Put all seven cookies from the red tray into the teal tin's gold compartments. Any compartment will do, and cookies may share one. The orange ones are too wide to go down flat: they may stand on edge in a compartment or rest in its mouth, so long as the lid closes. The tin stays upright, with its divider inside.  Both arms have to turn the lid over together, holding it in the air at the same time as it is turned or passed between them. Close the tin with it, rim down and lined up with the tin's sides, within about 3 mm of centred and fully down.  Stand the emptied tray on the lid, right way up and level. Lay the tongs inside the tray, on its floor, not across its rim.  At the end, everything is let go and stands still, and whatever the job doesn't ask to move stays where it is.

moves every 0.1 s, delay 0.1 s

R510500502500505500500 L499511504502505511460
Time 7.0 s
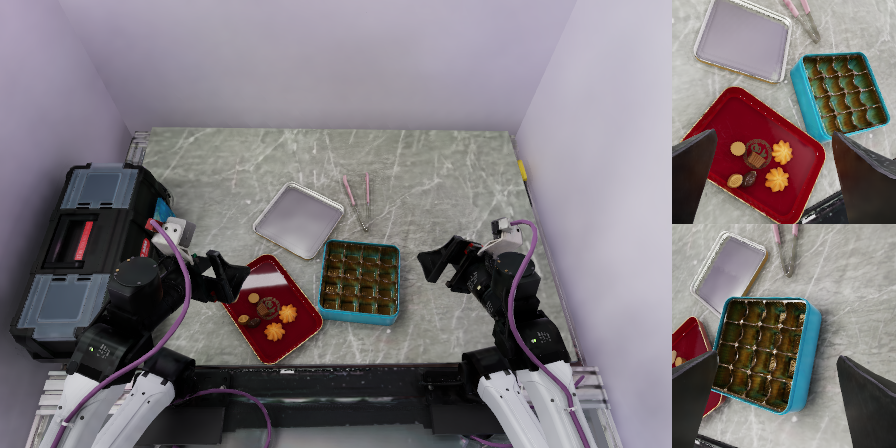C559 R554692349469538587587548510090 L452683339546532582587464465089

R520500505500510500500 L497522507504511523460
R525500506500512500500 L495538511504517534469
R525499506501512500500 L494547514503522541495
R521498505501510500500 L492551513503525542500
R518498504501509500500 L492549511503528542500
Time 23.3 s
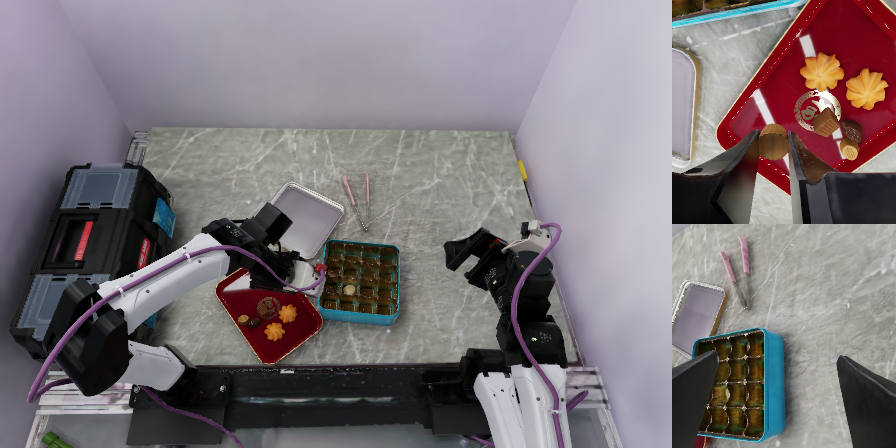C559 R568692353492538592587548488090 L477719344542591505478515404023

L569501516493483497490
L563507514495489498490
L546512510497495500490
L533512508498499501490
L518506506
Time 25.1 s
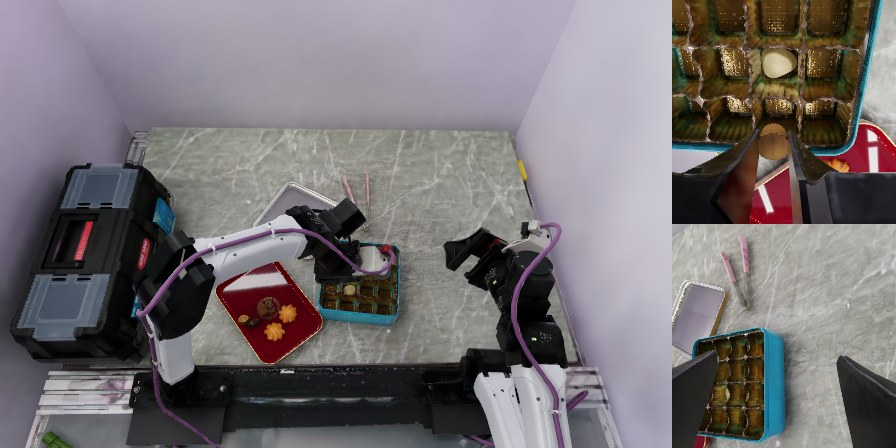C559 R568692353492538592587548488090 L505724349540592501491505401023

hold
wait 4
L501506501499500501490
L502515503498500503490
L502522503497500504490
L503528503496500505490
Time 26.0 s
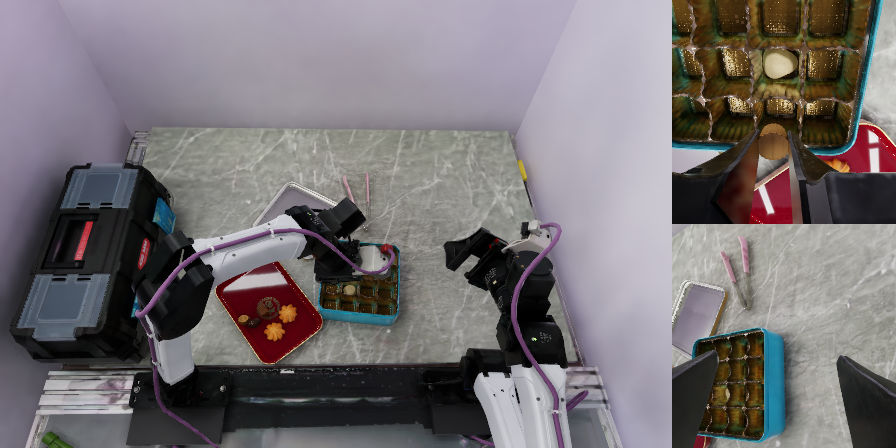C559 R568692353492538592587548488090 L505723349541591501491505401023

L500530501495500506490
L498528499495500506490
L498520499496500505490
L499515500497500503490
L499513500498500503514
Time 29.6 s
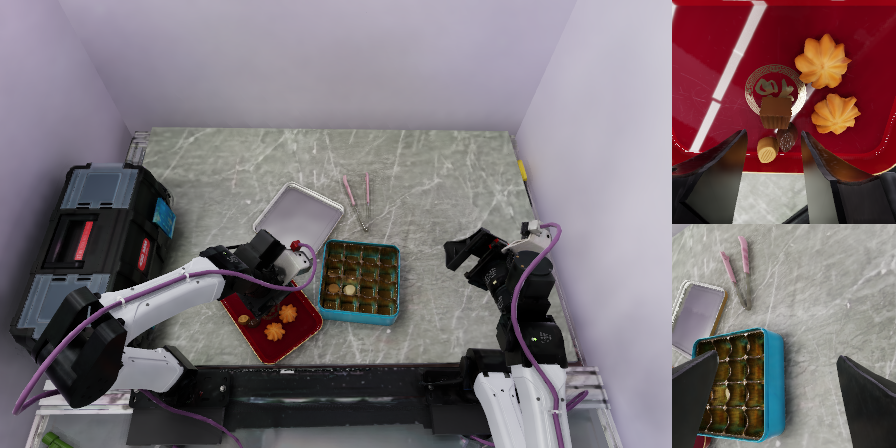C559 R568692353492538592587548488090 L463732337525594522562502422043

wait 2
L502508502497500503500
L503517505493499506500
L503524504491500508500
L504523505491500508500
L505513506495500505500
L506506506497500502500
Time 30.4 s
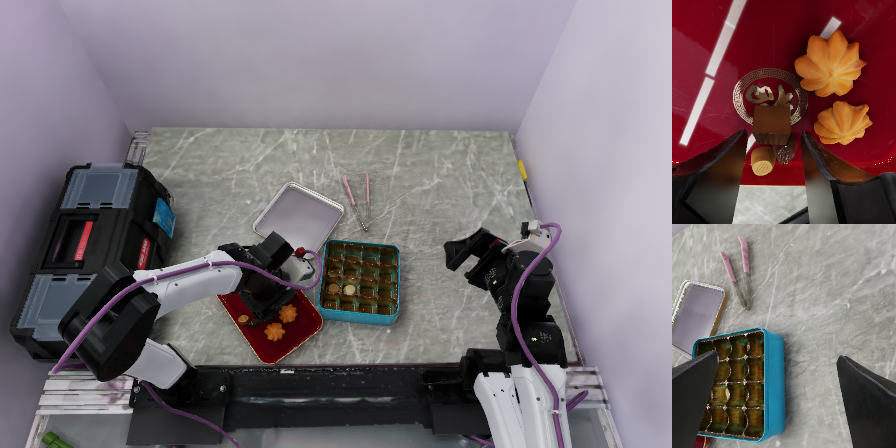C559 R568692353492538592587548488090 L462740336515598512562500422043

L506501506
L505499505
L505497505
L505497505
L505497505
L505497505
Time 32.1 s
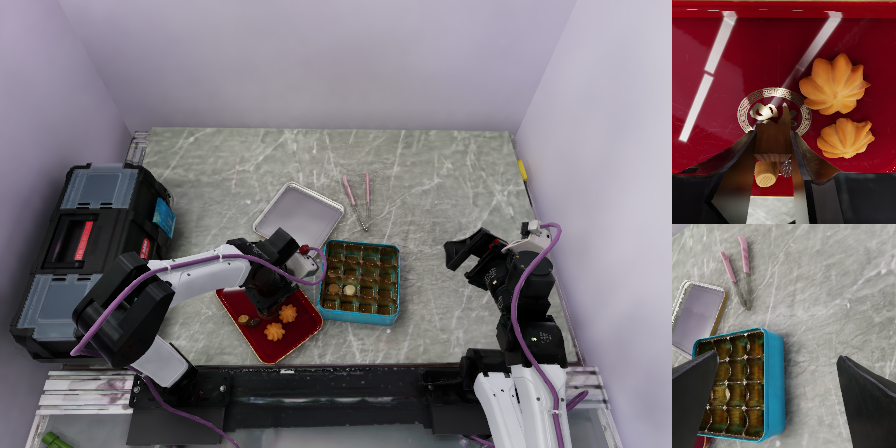C559 R568692353492538592587548488090 L464741338514598511563500422026

L500500499500500500474
L500500499500500500474
L497487496502500499490
L495475493503500497490
L497452494509502492490
L500434497514503488490
L519433508515515486490
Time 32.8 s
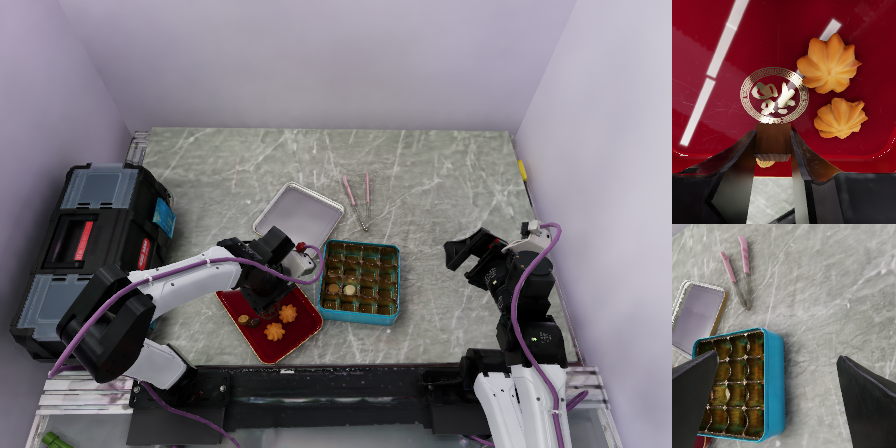C559 R568692353492538592587548488090 L463733337518597516563501422026

L537441518514527488490
L556465527509540493490
L567486528505549498490
L572498530503551500490
L573500531503551499490
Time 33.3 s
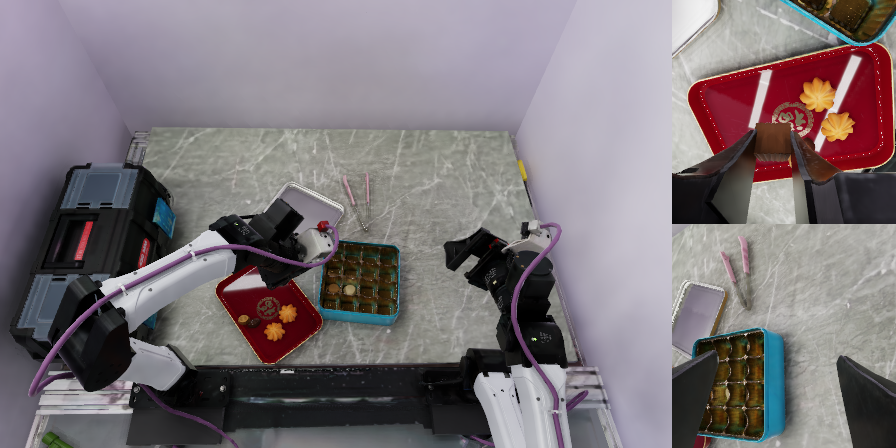C559 R568692353492538592587548488090 L478715347535591520535507407026

L569505529502541498490
L564513527500532498490
L547519516498520499490
L533521508497513500490
L518512500497508499490
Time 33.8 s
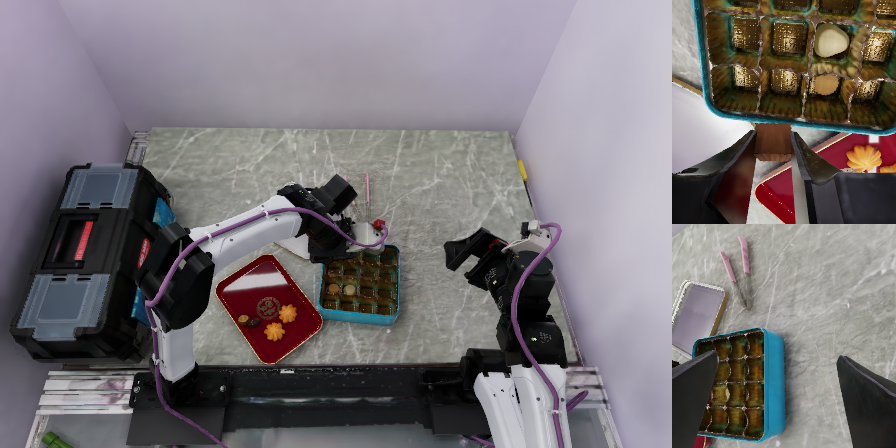C559 R568692353492538592587548488090 L501721361538592506498508400026

L512501497498506497490
L510496496499505496490
L509496495499504496490
L508496495499504497490
L508496496499504497490
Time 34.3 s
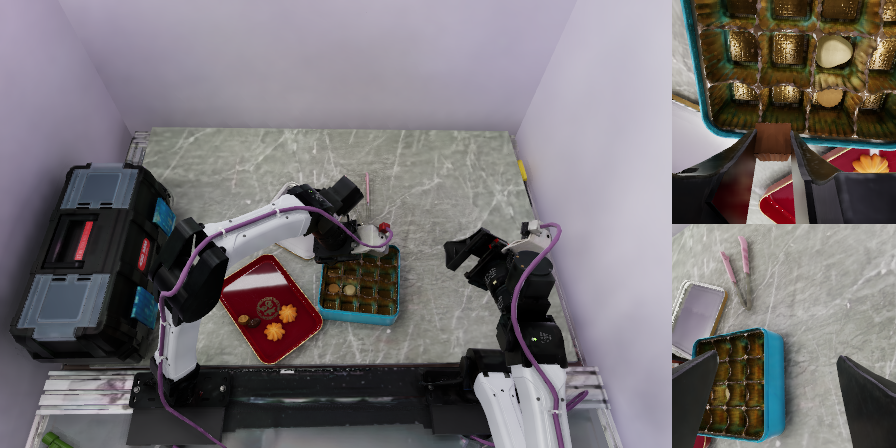C559 R568692353492538592587548488090 L503724362537593504495506400026

L507496496499503497490
L505498497500502498490
L502500498
hold
hold
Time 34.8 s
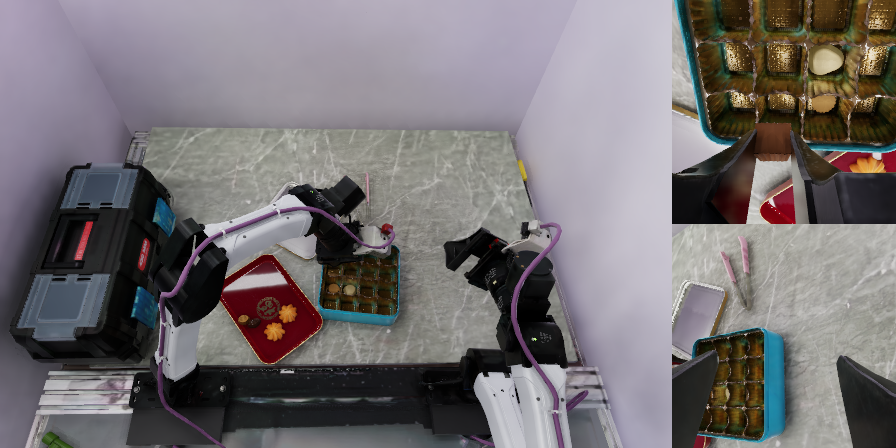C559 R568692353492538592587548488090 L505723360539592502492506400026

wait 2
L501509502499500501490
L503517503498501502490
L503523503496501504490
L502528502495500505490
L501523501496500504490
L499516499497500503490
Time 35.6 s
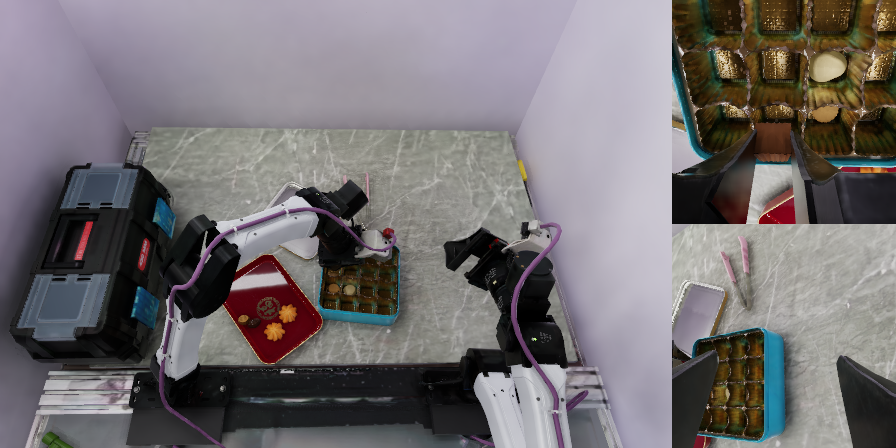C559 R568692353492538592587548488090 L505729361536593498491502400026

L500508500
L500506500
L500506500499500501514
L500506500499500501509
L500506500499500501508
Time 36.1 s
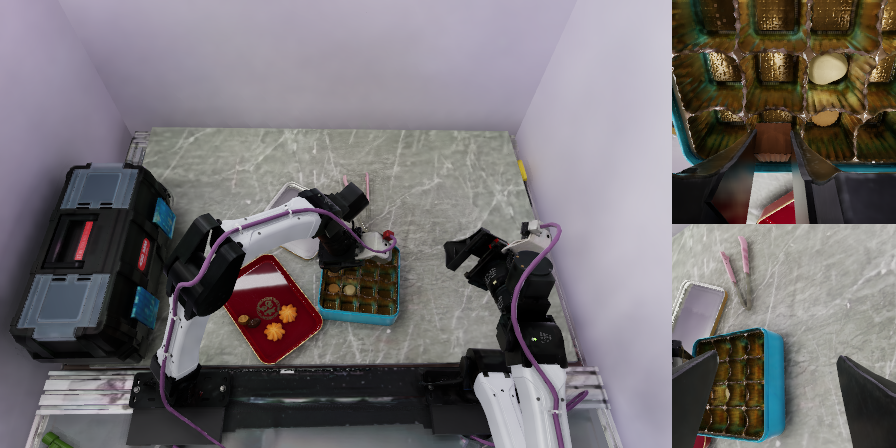C559 R568692353492538592587548488090 L505730360535594498491501400031

L500506500
L500506500
L500504500
hold
L501485501503500497500
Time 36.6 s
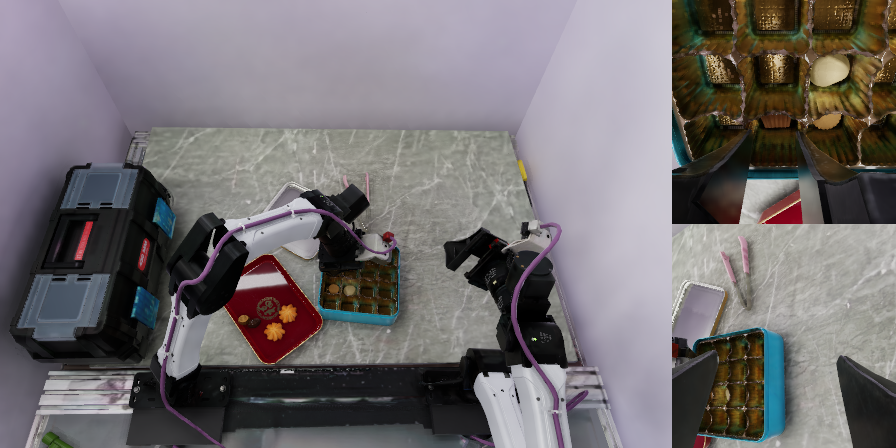C559 R568692353492538592587548488090 L505732360534594496491500400035

L502470502506500494500
L491454496511499490506
L480439491516498487506
L457448475518496488505
L443464467518495491500
L430487460516494496500
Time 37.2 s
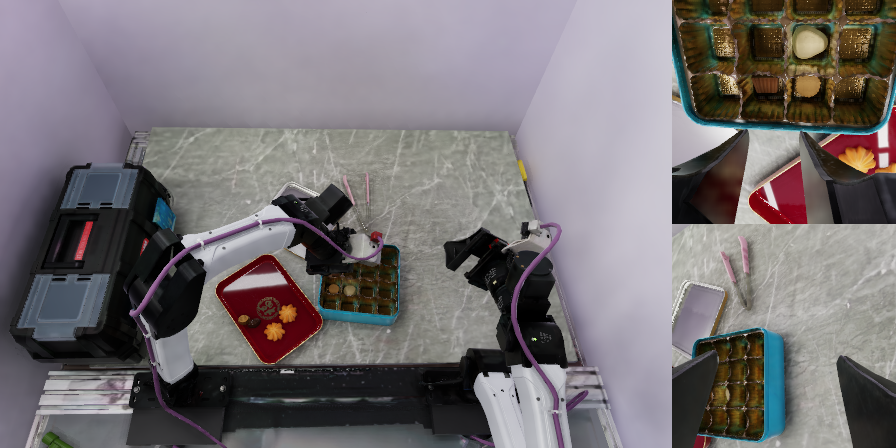C559 R568692353492538592587548488090 L498720354544590507492511401040

L425500459514493500500
L425505461513492501500
L425505462513492500500
L438521472505493506500
L447540478497493513500
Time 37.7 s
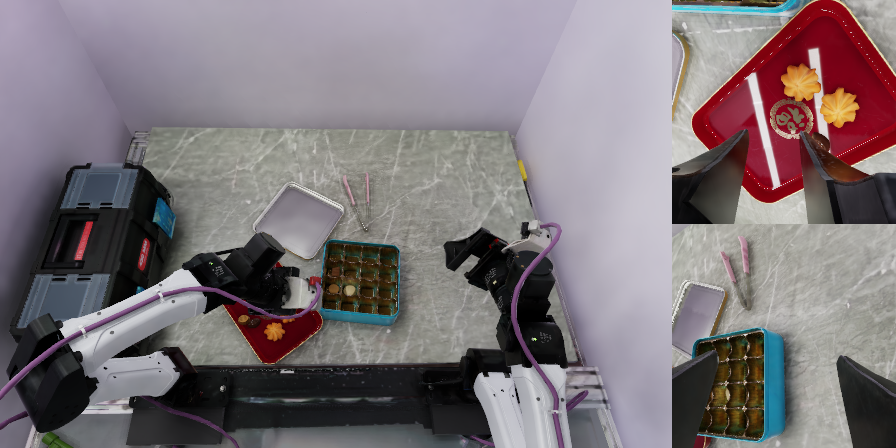C559 R568692353492538592587548488090 L471718334548585521497526404041

L464549488490494517500
L473552492487495519500
L482531498493496513500
L488514502499497507500
L491504504503497503500
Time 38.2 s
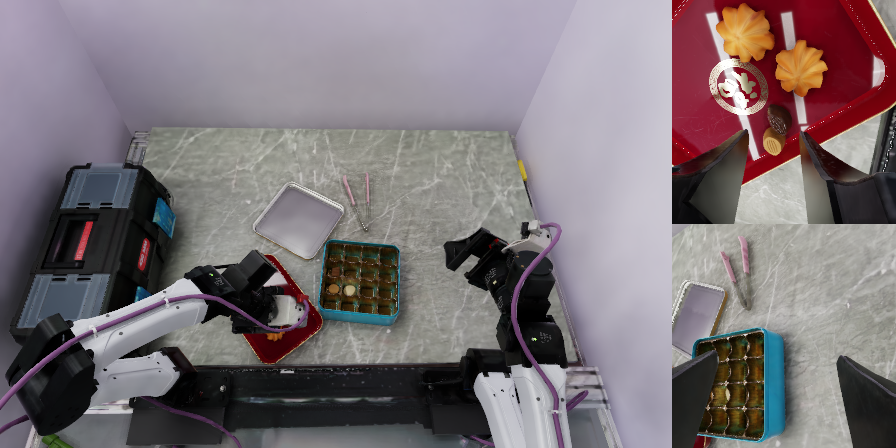C559 R568692353492538592587548488090 L462732328534594511497513401041

L492502504503497502500
L491503504503498502500
L491503503503498502500
L492502503502498502500
L495501502
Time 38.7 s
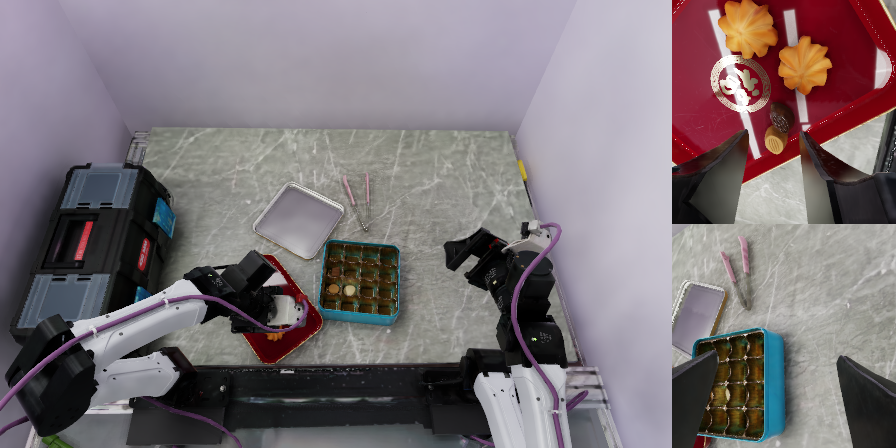C559 R568692353492538592587548488090 L461732329533594513498514401041

L497501502
hold
hold
hold
hold
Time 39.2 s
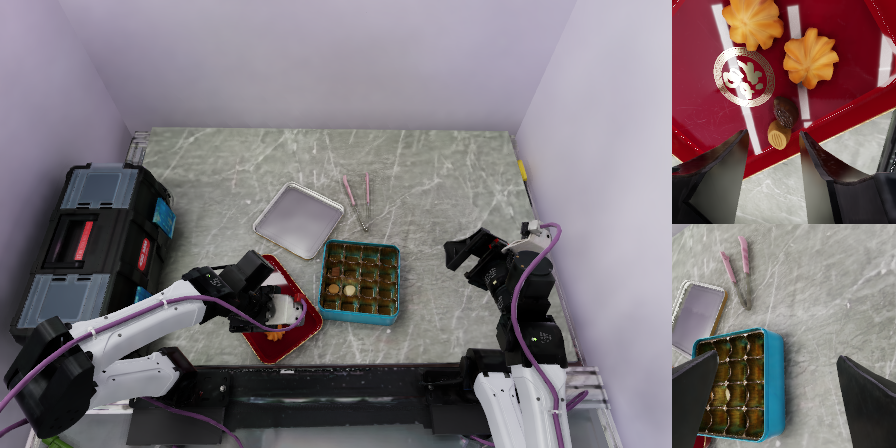C559 R568692353492538592587548488090 L459732329532594514498516401041

hold
L503504499498500502500
L505507500497500503500
L505513500494500505500
L506514501493500506500
L507514503493500507500
L509513504493500507500
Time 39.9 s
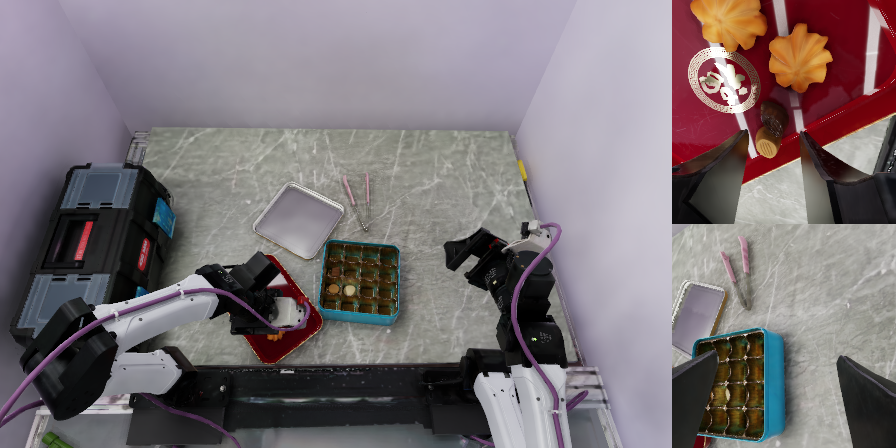C559 R568692353492538592587548488090 L458739328524597506498507400041

L510508505495500505500
L508505503496500503500
L507499503
L507497502
L507497502
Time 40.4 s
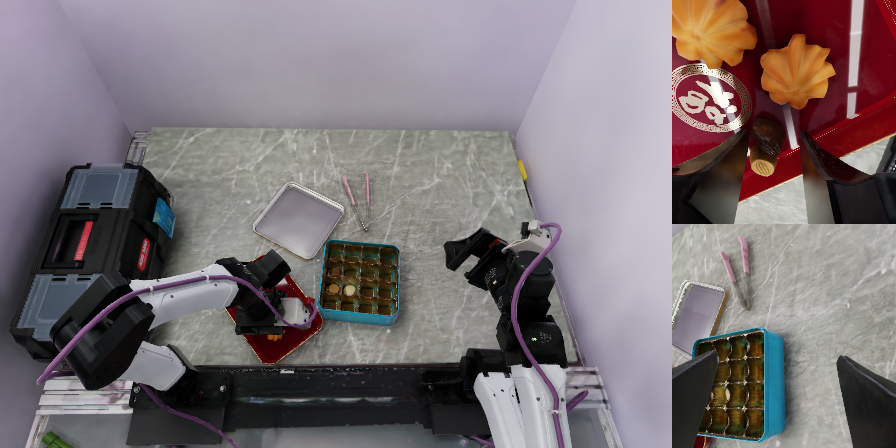C559 R568692353492538592587548488090 L458743328517599499497500400041

L507497502
L507497502
L507497502
L507497502
L505497501
L503497500
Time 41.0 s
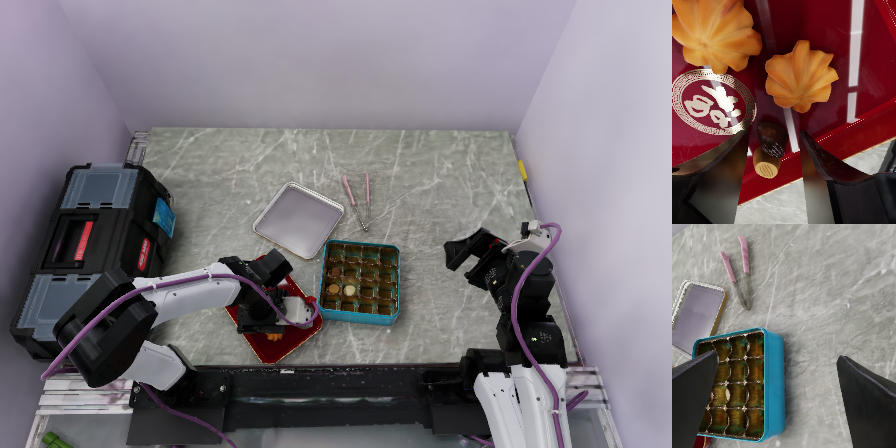C559 R568692353492538592587548488090 L459743329517599499497500400041

L501498499
hold
hold
hold
hold
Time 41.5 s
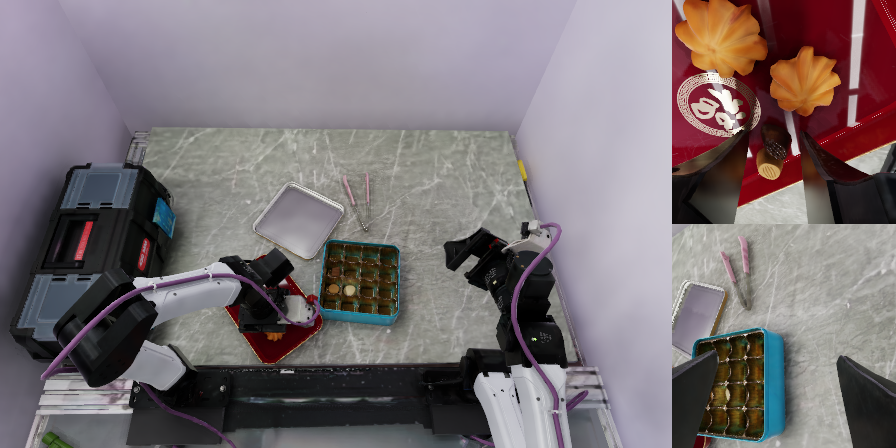C559 R568692353492538592587548488090 L460743329517598500497500400041

L500499499500500500460
L500499499500500500460
L500499499500500500473
L500499500500500500479
L500499500500500500479
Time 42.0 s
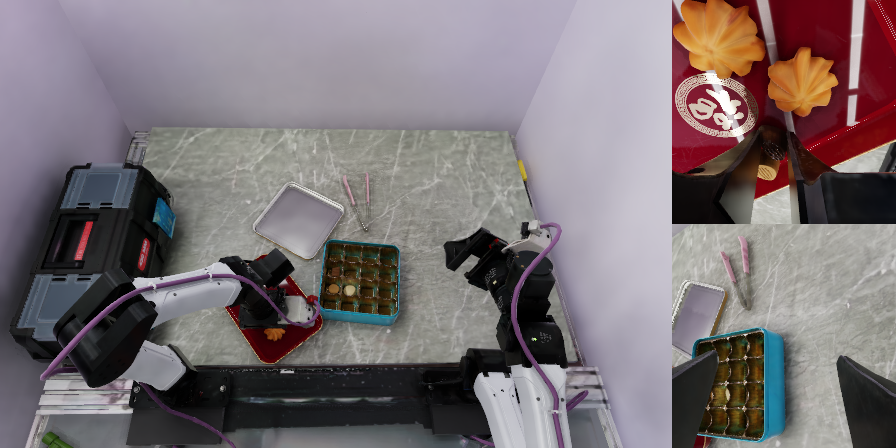C559 R568692353492538592587548488090 L460742329518598500497500400021

L500500500500500500479
L497488498502500498490
L495476495504500496490
L500455498509500490490
L506442501512500486490
L527447513509500487490
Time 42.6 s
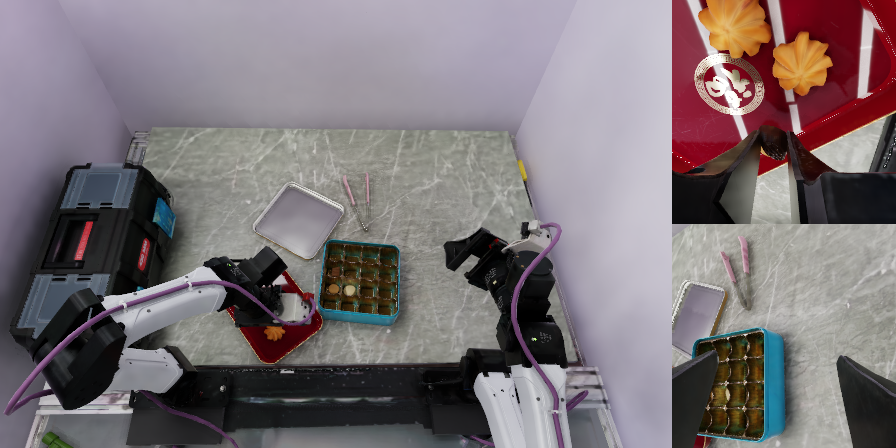C559 R568692353492538592587548488090 L460733329525597507498508400021

L546459522504501489490
L560481529497502494490
L565498532493503498490
L566503533492503498490
L569497534494503496490
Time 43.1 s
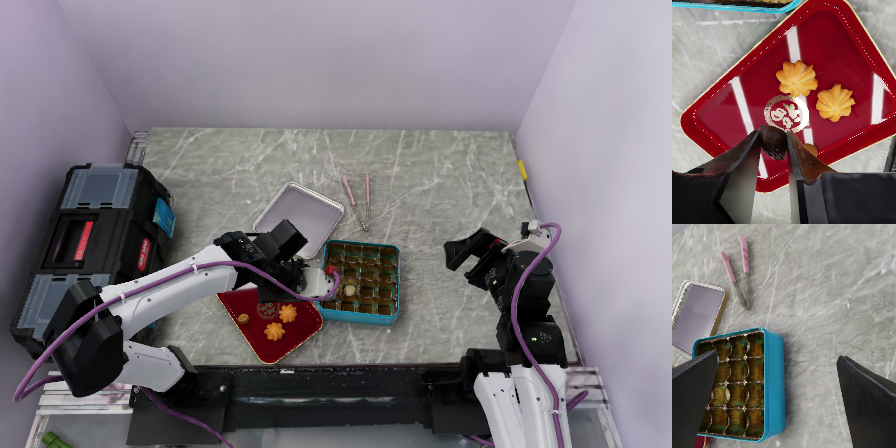C559 R568692353492538592587548488090 L478720339534594509496511401021

L572494536495503495490
L570497535494503496490
L563507531494503498490
L556516528495503499490
L540521518496502500490
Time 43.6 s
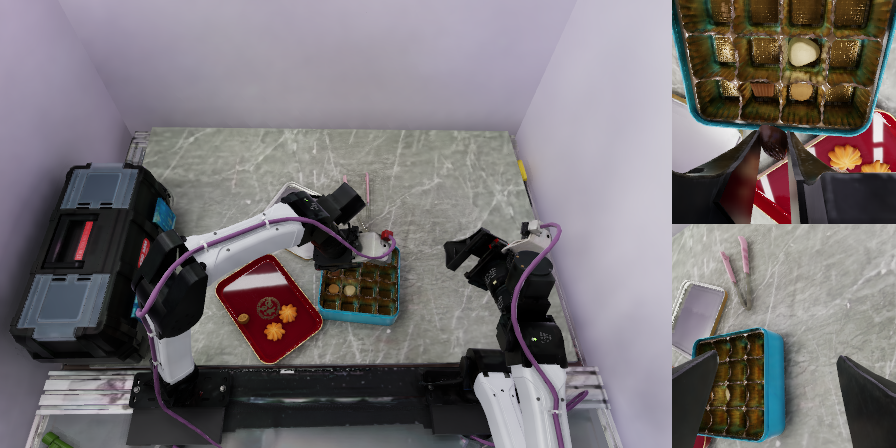C559 R568692353492538592587548488090 L506717355540592505493508401021

L530522512497502500490
L515516505497501500490
L509509502
L505506501
L504506500
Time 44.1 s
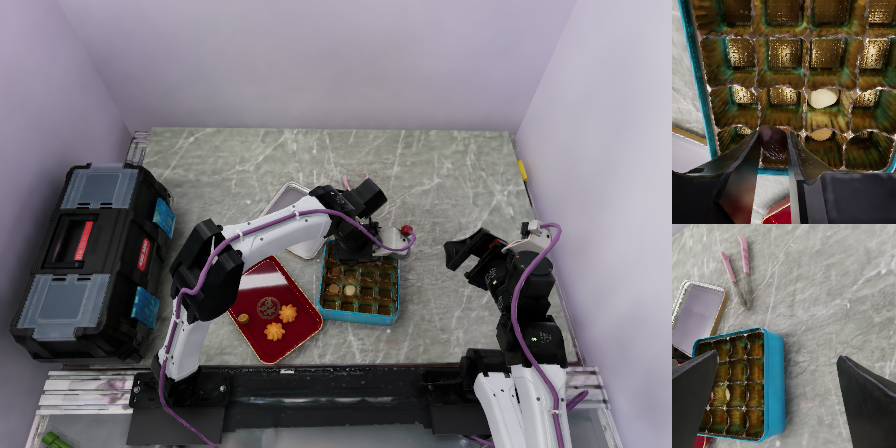C559 R568692353492538592587548488090 L514721360540592502492506401021

L503507500
L504507500
L503507501
L503506501
L502503502
L503499501
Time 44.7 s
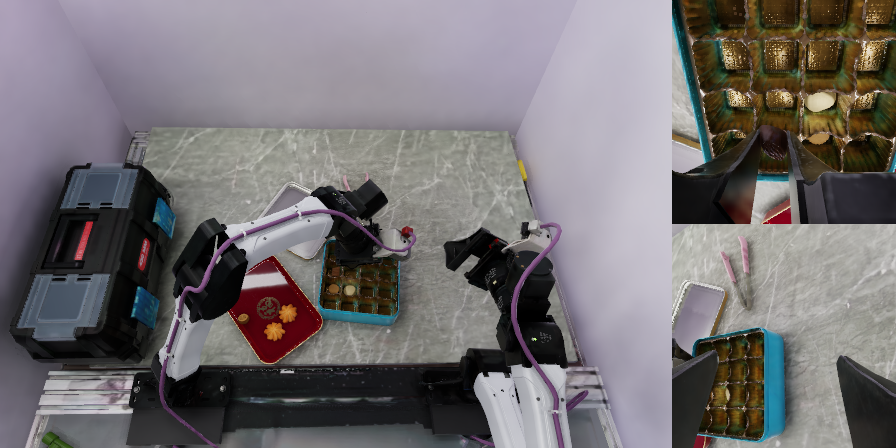C559 R568692353492538592587548488090 L515723359539592500491504400021

L503498502
L502498502
L501498502
hold
hold
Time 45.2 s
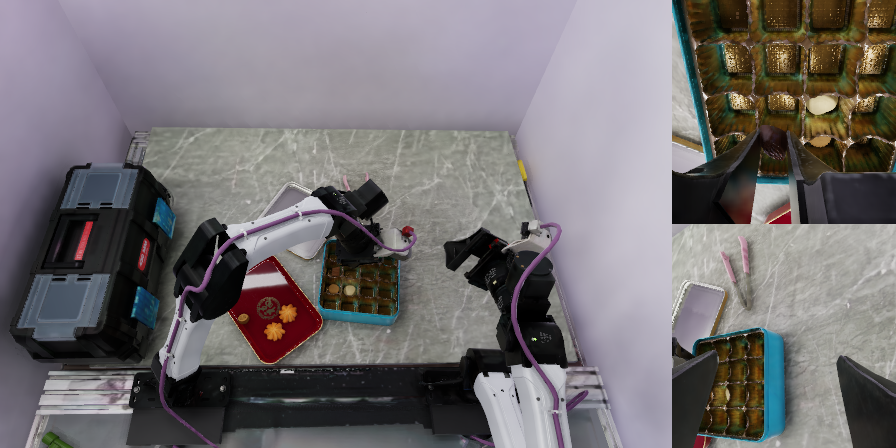C559 R568692353492538592587548488090 L515723359540592501491505400021

hold
L501508501499500502490
L502516502498500503490
L502522502498500504490
L499527500497500505490
L497523498497500505490
L495518498497500504490
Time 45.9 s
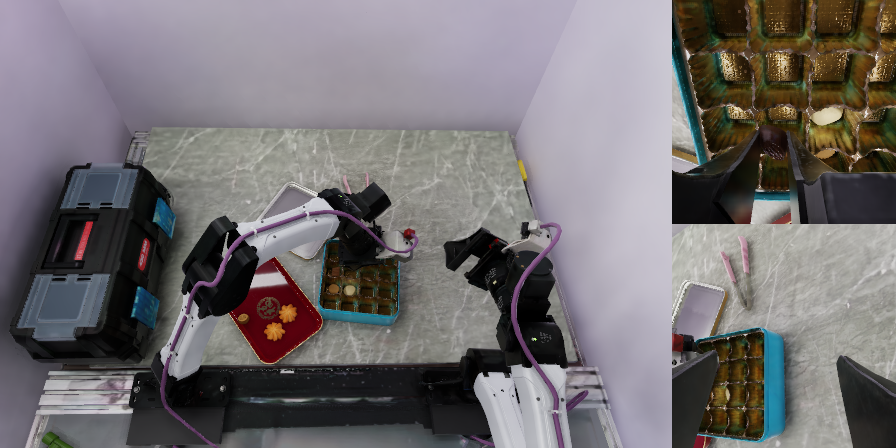C559 R568692353492538592587548488090 L516728360537593499491502400021

L496512498498500503490
L496508498
L497506498499500502514
L497505498499500502509
L496505498499500502508
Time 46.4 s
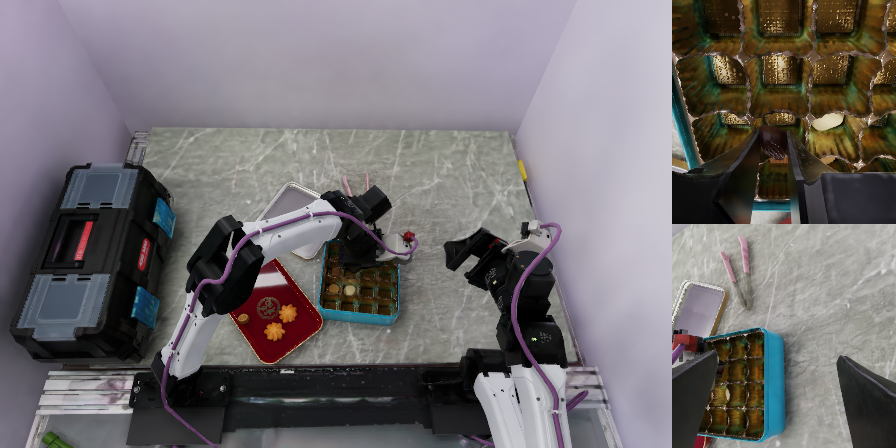C559 R568692353492538592587548488090 L516731360536593498491501400026

L496505498
L496505498
L497505498
L497504498
L498491499502499499500
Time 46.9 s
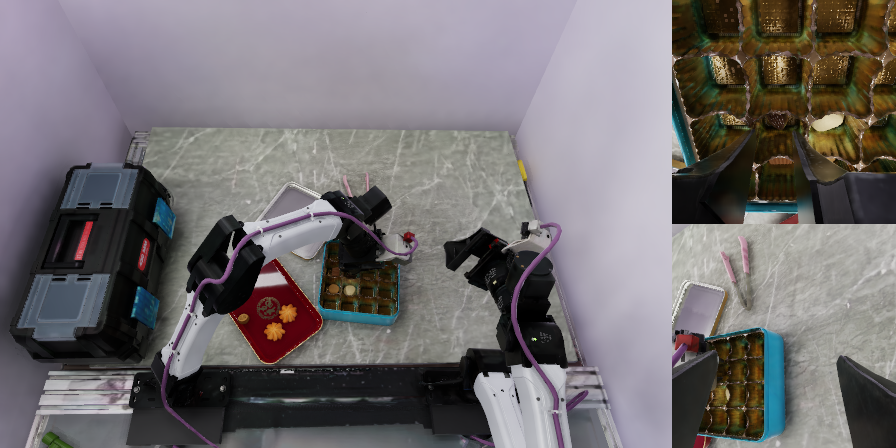C559 R568692353492538592587548488090 L516732360536593497491500400030

L499478500504498496500
L496458499507493490500
L492439499511487484500
L475440490511475479530
L461449483511465476530
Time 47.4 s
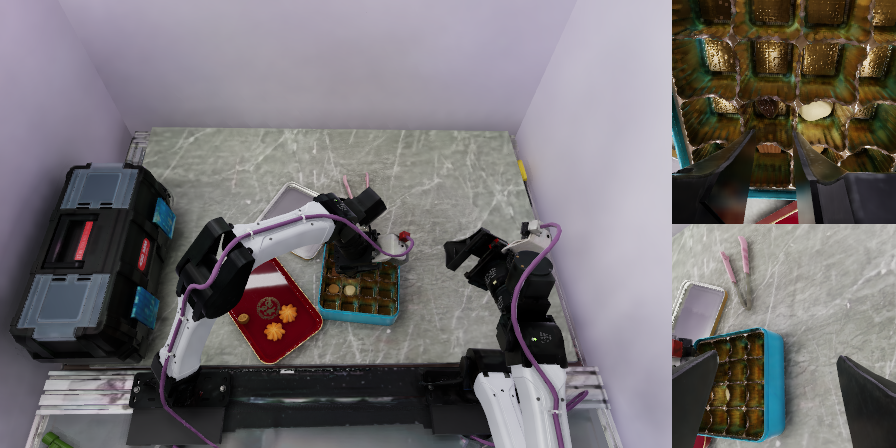C559 R568692353492538592587548488090 L513726357540592501497502400034

L445471475507458478521
L439485475505455480500
L440495479504455483500
L440502480503456485500
L454517487499466495500
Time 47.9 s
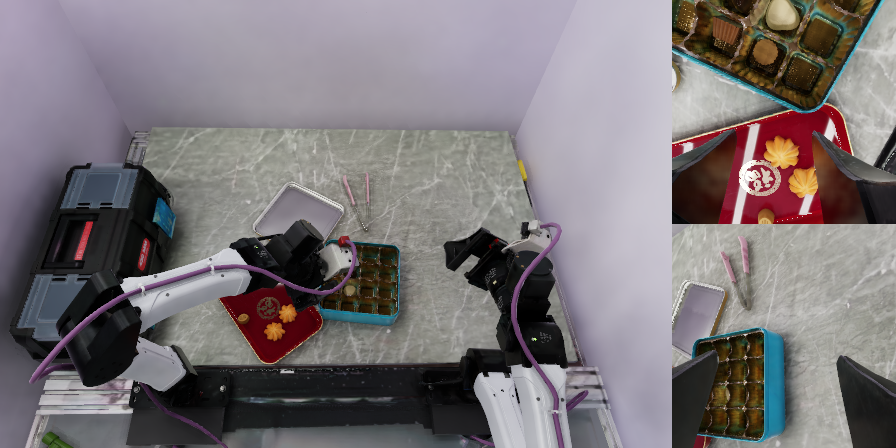C559 R568692353492538592587548488090 L489721340550583525540503408059

L466532493495475503500
L483535503494485508500
L488536504494491510500
L492519507498494506500
L496506509502495502500
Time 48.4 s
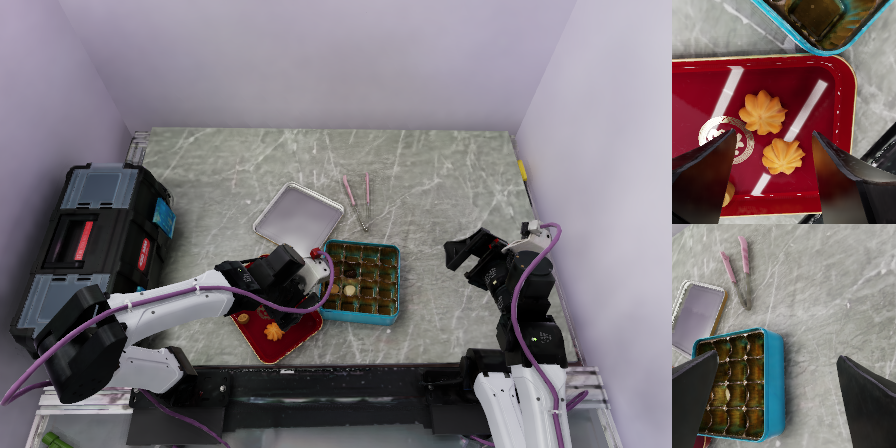C559 R568692353492538592587548488090 L479732334539588525558497419059

L497499511504495500500
L498497511505496499500
L498497510505496499500
L498497510505496500500
L497498508504497500500
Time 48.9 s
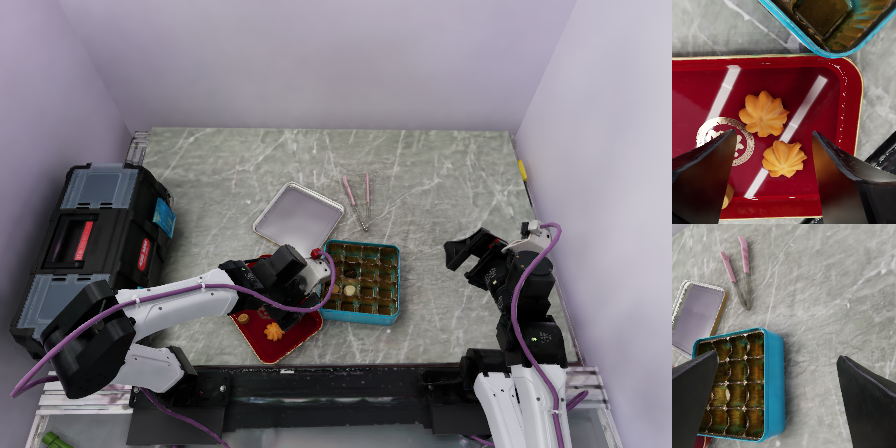C559 R568692353492538592587548488090 L479733334538589526560498420059

L497499506503498500500
L498499503
hold
hold
hold
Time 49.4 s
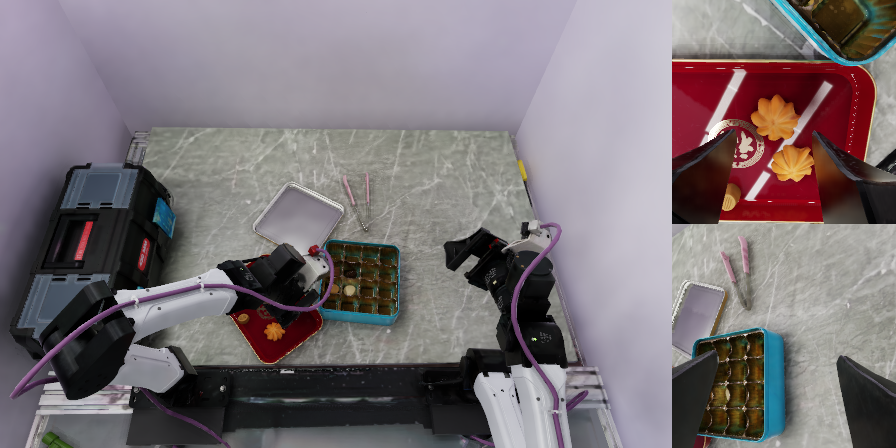C559 R568692353492538592587548488090 L478733336537588530562501422059

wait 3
L502509501497501503500
L504518503494501506500
L504525503492501508500
L505524504492501508500
L506514505495500504500
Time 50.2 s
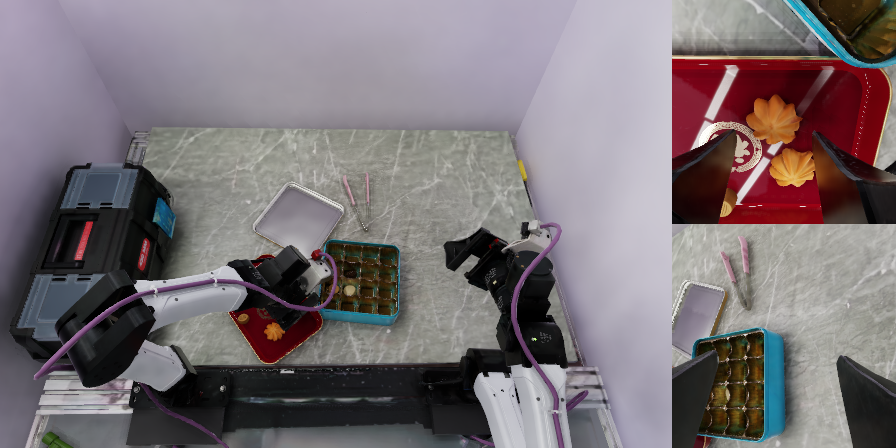C559 R568692353492538592587548488090 L477739335530592524562500422059

L506506505498500502500
L506501505
L506499505
L506499505
L506499504
